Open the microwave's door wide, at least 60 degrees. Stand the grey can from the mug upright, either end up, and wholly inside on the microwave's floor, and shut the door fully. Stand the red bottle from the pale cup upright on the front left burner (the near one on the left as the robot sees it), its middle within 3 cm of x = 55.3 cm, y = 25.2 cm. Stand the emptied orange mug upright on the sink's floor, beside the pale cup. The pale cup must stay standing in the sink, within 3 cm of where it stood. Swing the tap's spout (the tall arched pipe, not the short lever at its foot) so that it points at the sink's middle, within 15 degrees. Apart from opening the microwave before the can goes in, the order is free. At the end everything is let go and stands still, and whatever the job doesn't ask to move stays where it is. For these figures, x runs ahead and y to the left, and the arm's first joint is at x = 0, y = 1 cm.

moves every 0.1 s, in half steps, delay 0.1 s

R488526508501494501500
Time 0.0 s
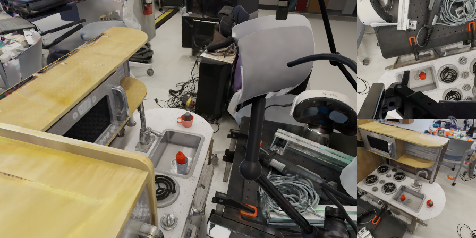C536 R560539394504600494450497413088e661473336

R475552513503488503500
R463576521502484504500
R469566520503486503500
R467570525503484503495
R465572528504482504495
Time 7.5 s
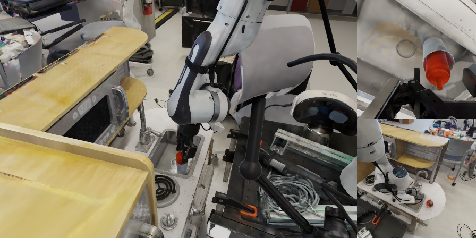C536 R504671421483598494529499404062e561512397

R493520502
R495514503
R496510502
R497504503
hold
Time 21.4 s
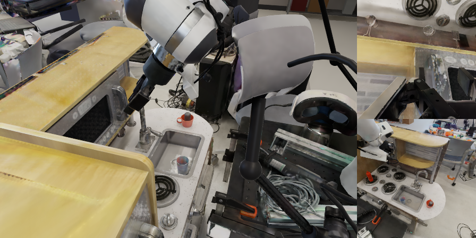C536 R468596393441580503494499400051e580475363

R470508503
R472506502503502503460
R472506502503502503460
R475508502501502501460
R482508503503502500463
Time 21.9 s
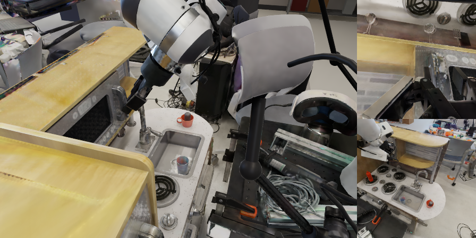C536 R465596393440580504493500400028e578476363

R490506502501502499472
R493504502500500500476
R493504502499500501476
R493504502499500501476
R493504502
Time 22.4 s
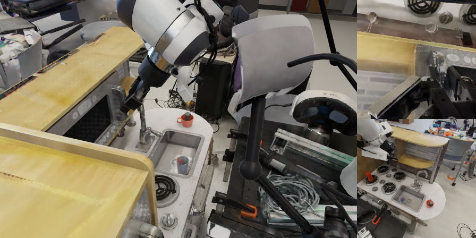C536 R465596393440580505493501400024e577476364

R493504502
R493504502
R493504502
R493504502
R493504502
R493504502
R493504502
R493504502
R493504502
R493504502
R493504502
R493504502
R493504502
R493504502
R493504502
R493504502
R516504491
R540504476497502500490
R560504465
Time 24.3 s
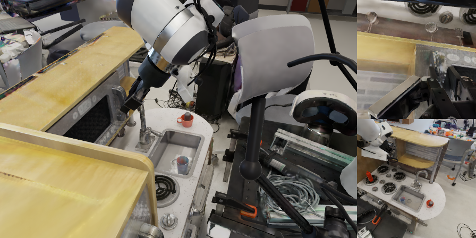C536 R465596393440580506491501400023e577476363

R578504454499502499490
R570504458
R574504453
R574504450499494499490
R573504447499494499490
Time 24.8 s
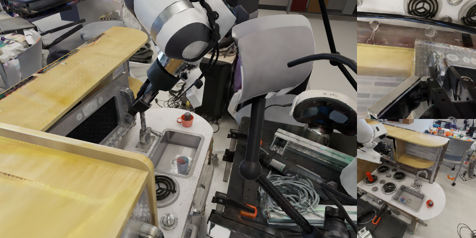C536 R472596390440580509486501401024e579474359

R564504452499492499490
R560504454497490500490
R553504456497490500490
R551504457497492500490
R548504457496492502490
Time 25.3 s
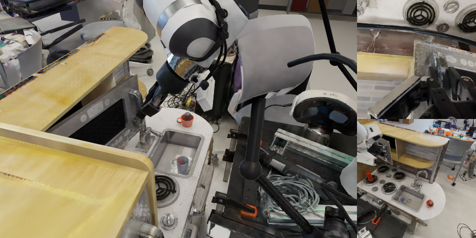C536 R477596387441580510485502401024e582472356

R548502457496492502490
R547502459497492503490
R546502458497492503490
R540502464497492503490
R534502468497490503490
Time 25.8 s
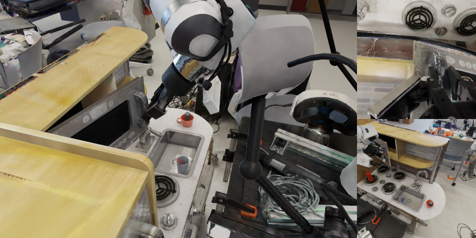C536 R481596384442581511485502401024e584471355

R529502470496490504490
R527502473496490504490
R527502473495492503521
R525502474495492503521
R523502475495492503521
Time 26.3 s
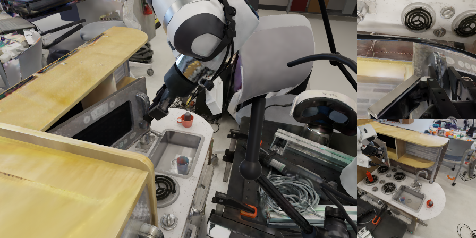C536 R482597382441580509487502401031e585471354

R522500485496496502513
R514496499
R508494509
R501494511
R497496513
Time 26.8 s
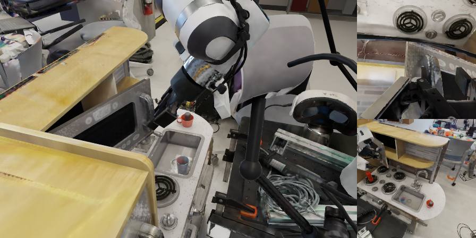C536 R485597379440580506490500400045e588469354

R497500513
R498502511
R498502509
R496502504
R496502502
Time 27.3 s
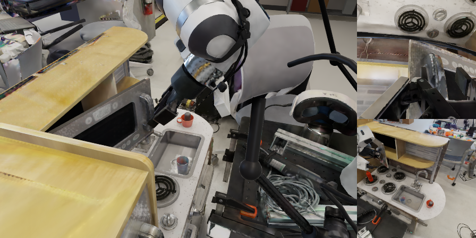C536 R485596380440580506488499401045e588469354

R497502500
R497502500
R497502500
R497502500
R497502500
R499504501
R499504501
R499504501
R500504500
hold
R528502490502484504500
R557500478502468507500
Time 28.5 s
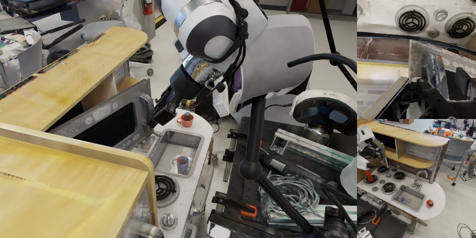C536 R485597381440580507489500401045e588469355

R557498478502468507500
R557488505497464519490
R550476531495460530490
R550472555492456536485
R554472569491454540492
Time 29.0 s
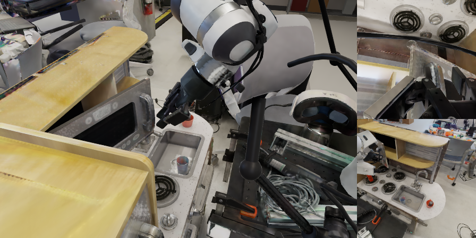C536 R490599385434575494511501401033e593467358

R548474564490452539487
R537476554488450538493
R510478541486448533488
R483486531486446528493
R456496528489444522489
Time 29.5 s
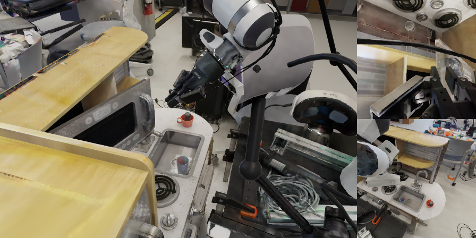C536 R494594399425559469539500408012e594468367

R438504531490442518494
R425512524488440516490
R419516519487440515494
R423518488488448511495
R428518458489456506500
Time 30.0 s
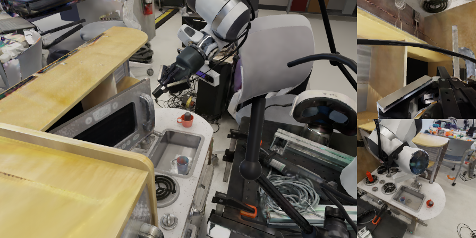C536 R481594405435549443567502425000e581477376

R450512451492470503500
R456502435492474501500
R460494427492476501500
R491488417492478501500
R520488408494478500500
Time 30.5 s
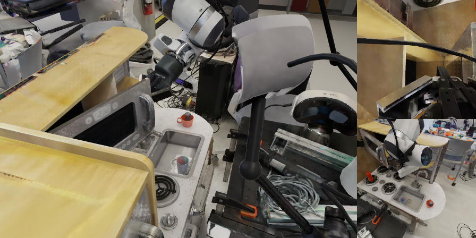C536 R471598395443548433577502436000e572484378

R535488427494482500500
R561484431496486499500
R584480430497488500500
R592474429497488500500
R597470420499488501500
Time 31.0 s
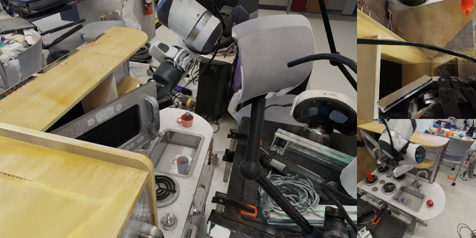C536 R476600385449549429581499441000e573483376

R598468413500488503500
R593470416500488503500
R592472408501488501500
R591474404504486501500
R585476407504488501500
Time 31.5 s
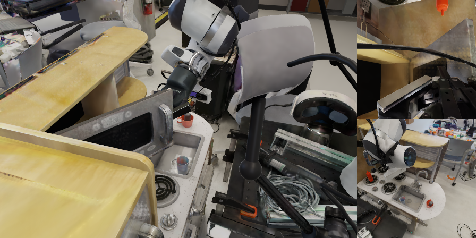C536 R488599374453550427584499446000e579477372

R582476402503486503500
R580476397501486501500
R575476403501488501500
R572476401501488501500
R566476401503488503500
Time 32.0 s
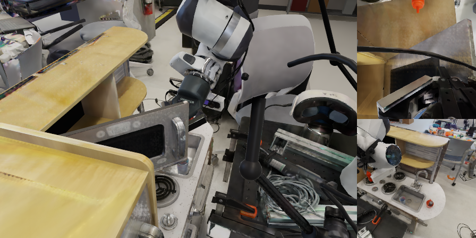C536 R497599359459553426587499451000e586472367

R562476406503488503500
R552478426502492504500
R544478435499494504500
R539478441499496504500
R535480445
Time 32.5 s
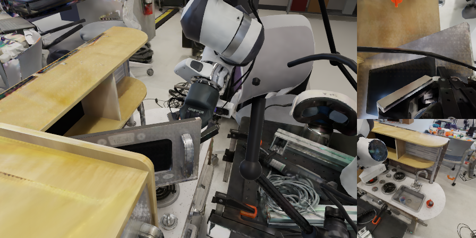C536 R502599348464556425590499456000e590469363

R534480447
R530480451496498504500
R530480457496498504500
R527480460
R527482460498498506500
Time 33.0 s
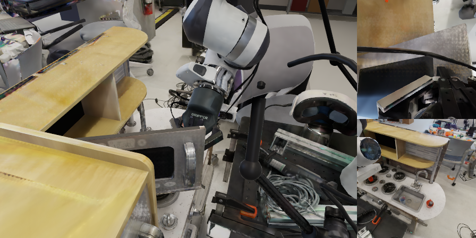C536 R504598343465556425590499457000e592468361

R527482460
R526482464
R524482470
R524482476
R523482480
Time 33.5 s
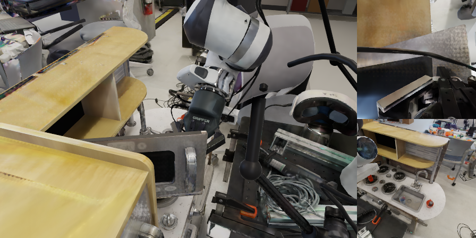C536 R505598340466556425591499458000e593467360

R523482480
R521482479
R519482482
R515484486
R508488494
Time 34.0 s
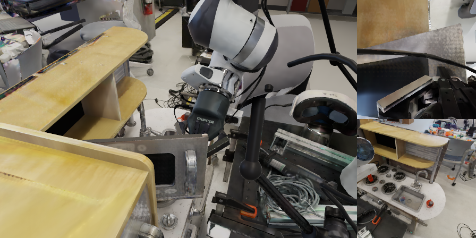C536 R507597338465555424591501458000e595467360

R501494499
hold
R496502502
R496504502
R496504502
R496504502
R496504502
R496504502
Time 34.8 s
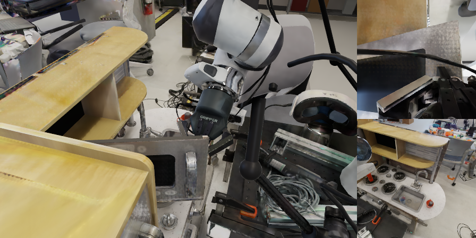C536 R508596338464554424591501458000e597466359

R496504502
R496504502
R496504502
R496502502
R493502532
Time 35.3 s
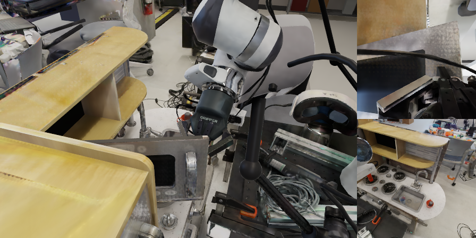C536 R508596338464554424591501458000e597466360

R495502560501502499500
R498504587
R503504572
R506506578503504497500
R508510579504506496500
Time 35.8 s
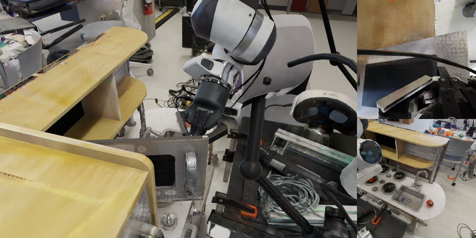C536 R506596350461554426589501454000e595467362

R511512587505508494500
R511510566505506494500
R510510570505508494500
R512512574505512494500
R512516589507516493500
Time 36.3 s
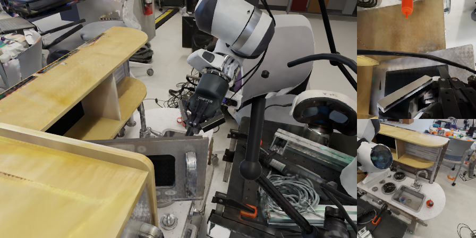C536 R506598363456556430585502447000e594468365

R513514570507512493500
R512516574508512491500
R510518579509514490500
R510522592509516490500
R511518572506514490500
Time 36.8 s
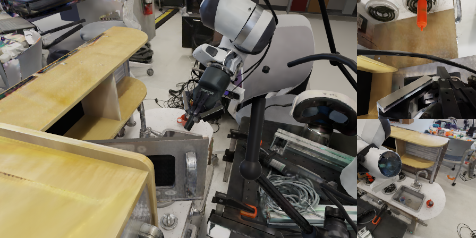C536 R507600378449559437579502439000e593469368

R512518577506514490500
R511520582506516487500
R508520593508520485500
R509516572506516487500
R509516575505516488500
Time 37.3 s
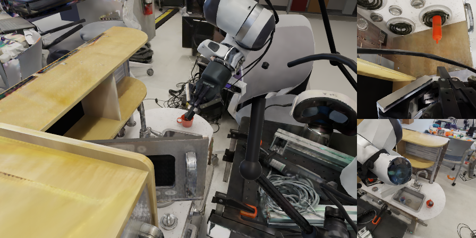C536 R508603393445562445572502431000e592470372

R509518580505518488500
R508520593506520487500
R507516573505516488500
R505518576504518490500
R506522580504520490500
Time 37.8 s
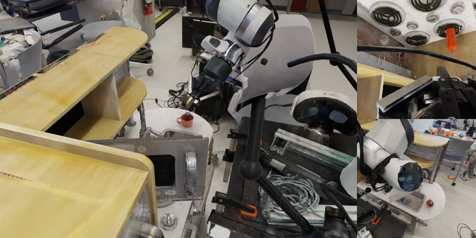C536 R509605406442566452565502424000e590472375

R506524593505524488500
R503520575502520491500
R502522576502522491514
R501528581501522493505
R503532591501526490500
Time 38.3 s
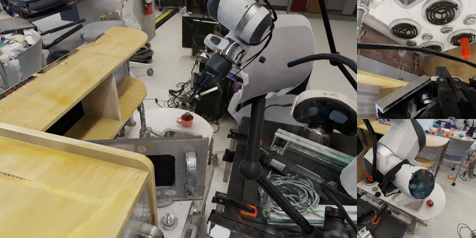C536 R510609420439568460557502418011e587475379

R503526572499520492494
R503532575501522493507
R502534579500524494506
R504540589500526494500
R503534572500520494500
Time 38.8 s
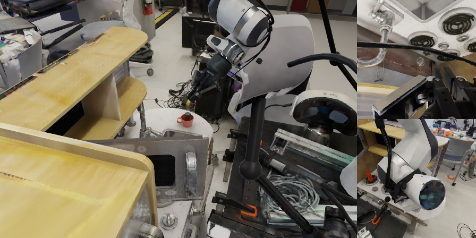C536 R511614434436570468546501411011e583479384

R504538573500522494509
R503542578498524496509
R504548586498526496506
R506540569498520496500
R506544572498520496509
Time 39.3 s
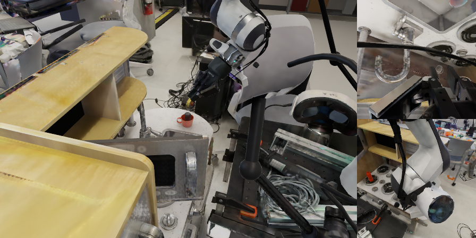C536 R513622447433570475536501407020e578486390

R504546573499522499510
R504550583499526499509
R504542565499520499500
R504546568499520499510
R503548572497522500510
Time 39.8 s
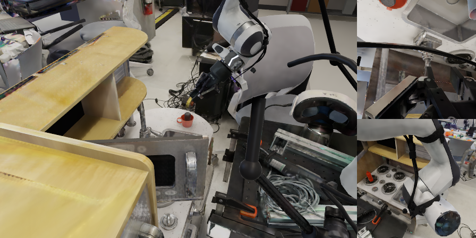C536 R515629458431570483525501403033e575493396

R500550578497524500507
R500542564497520500500
R499538558497518500510
R497532551497516500510
R496528547497516500507
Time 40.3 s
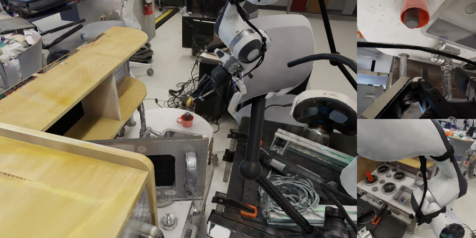C536 R516637469429570489517502401050e573501401

R495524541496516499500
R497520537496516499500
R496516531496514499500
R496514529496514499500
R497514527496514499500
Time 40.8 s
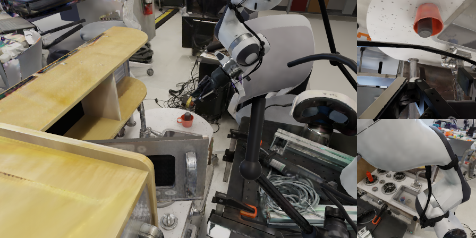C536 R516641474428569492512502401049e572505404

R497512527497512500500
R497512527497512500500
R499510523497512497500
R498506517497510497500
R497504513497510497500
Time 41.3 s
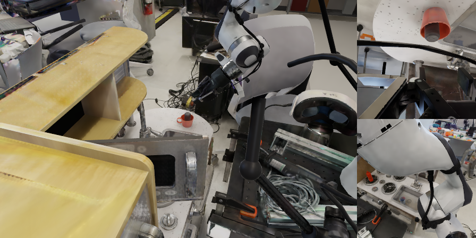C536 R517642477428569494510502401049e572507406

R496500510496510499500
R498500509496510499500
R498500509496508499500
R498500506497506500500
R499498504
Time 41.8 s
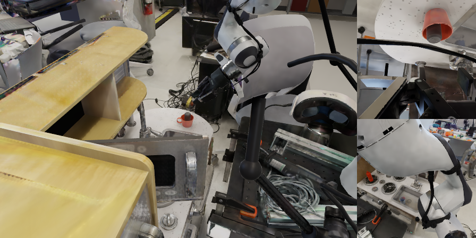C536 R516643478428569495507500400049e573508406

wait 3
R500496497
R500496497
R500496497
R501496499
R501498499
R500498497
R490524496
R480550496
R473568495
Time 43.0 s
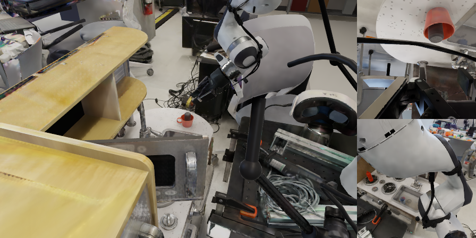C536 R515644478428569495506500400049e573509407

R475574502
R479574506
R482566511
R485558514
R485550514
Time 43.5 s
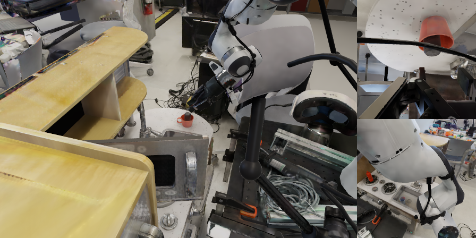C536 R511653476429570494506498400049e570515408

R488544513
R491534513
R492532512
R494532510
R494534510
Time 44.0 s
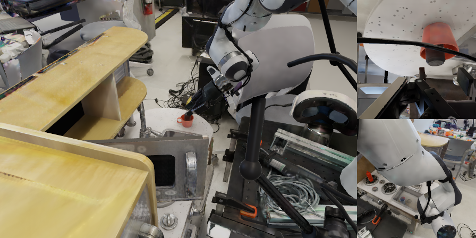C536 R510657477429570494506498400049e569519409

R494536510
R495532509
R496526510
R498522509
R498518509
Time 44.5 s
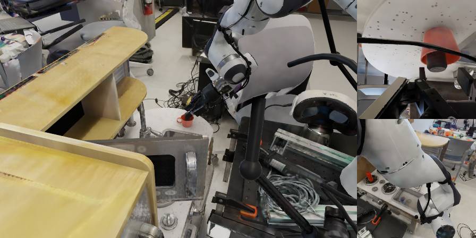C536 R509659477429570494506498400049e569522410

R498516509
R499516507504500501460
R500516506504500501460
R500512506503500500460
R500508503503500500464
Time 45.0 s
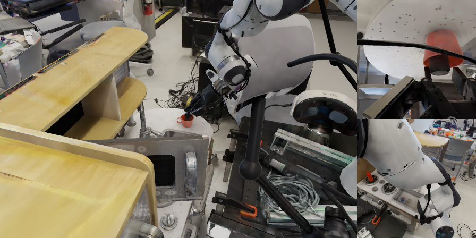C536 R509661477428570496506500400027e569523410

R499502501500500500473
R500502500500500500473
R501502499500500500473
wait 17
R502480494
R504458493
R505422488
R506386484
R503346476499496499490
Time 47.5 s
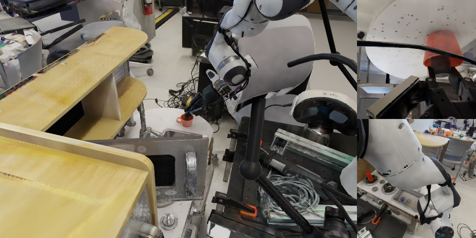C536 R509658478428569497505501400027e569519409

R501318463500494497490
R502350464497494497490
R498364426496488496490
R498380391494480495490
R494386361495472493490
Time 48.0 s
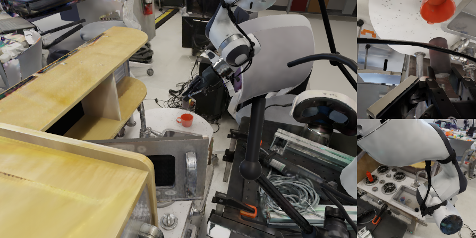C536 R506636473428569493512503401027e573503403

R498406388494480495490
R496400384494478495490
R497396380495478493490
R495388364497474495490
R498406394496482496490
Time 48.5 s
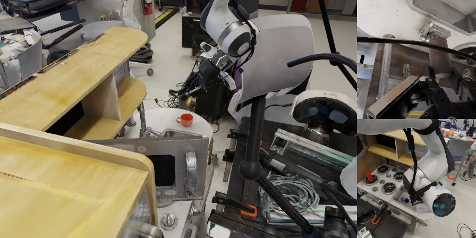C536 R502624453432571482528502404027e575491393

R496416403496488496490
R497426409494492498490
R493430406494492498490
R495438418494494498490
R489440416496496499490
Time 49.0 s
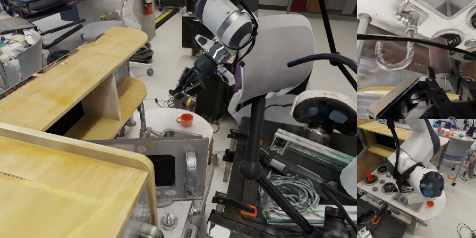C536 R498614438433571476535502406027e579482384

R483440413
R477440405
R481444419
R475446419496504502490
R471446418495508503490
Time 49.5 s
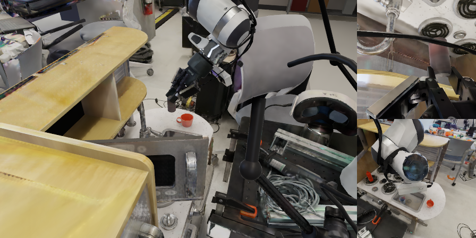C536 R493609424434571475538502407027e582477378

R465448413493510505490
R473454425493510505490
R471456424493512505490
R467456423493514505490
R461456417495514506490
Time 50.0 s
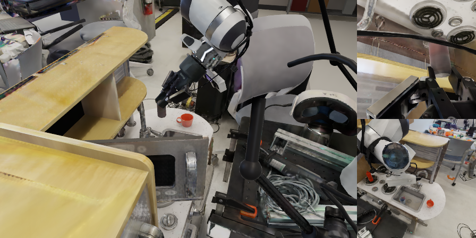C536 R485605411432569477533501406027e583475372

R467458428496512504490
R467458428498510506490
R465458428496512507490
R459456423498514509490
R466460435499510507490
